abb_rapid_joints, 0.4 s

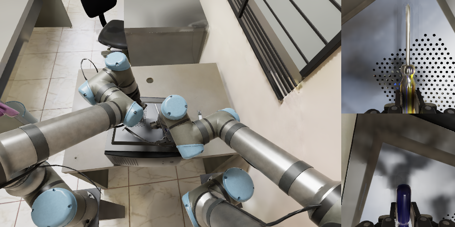R joints 110 -111 141 -137 -93 -173, 295 -74 240, 25 6 -97, -22 98 0, 20. L joints 43 -88 120 -124 -98 -190, 384 43 233, -8 -10 -99, 61 79 -13, 19. Camera -60 -14 980, 48 -12 -87, -13 -99 6
T_ROB_R: MoveAbsJ [109.8,-110.5,141.2,-137.2,-92.8,-173.3], vmax, fine, tool0;
T_ROB_R: g_MoveTo 19.7;
T_ROB_L: MoveAbsJ [43.2,-88.4,119.6,-123.9,-97.8,-189.7], vmax, fine, tool0;
T_ROB_L: g_MoveTo 18.8;

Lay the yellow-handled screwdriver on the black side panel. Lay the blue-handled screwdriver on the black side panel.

T_ROB_R: MoveAbsJ [110.4,-107.7,143.4,-142.0,-93.0,-172.7], vmax, fine, tool0;
T_ROB_R: g_MoveTo 0.0;
T_ROB_L: MoveAbsJ [43.0,-86.6,120.9,-126.8,-97.7,-189.8], vmax, fine, tool0;
T_ROB_L: g_MoveTo 0.0;
